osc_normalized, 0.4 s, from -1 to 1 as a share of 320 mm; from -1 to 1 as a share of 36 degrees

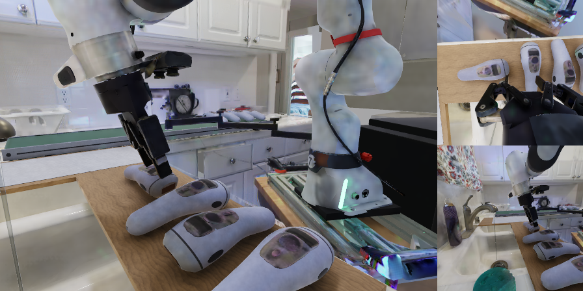R 434 146 97, -30 -11 -95, -39 92 2, 76. Camera 400 591 237, -16 -96 -22, -99 17 0

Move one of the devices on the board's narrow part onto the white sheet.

[-0.068, 0.056, -0.001, -0.029, 0.026, 0.083, -0.72]
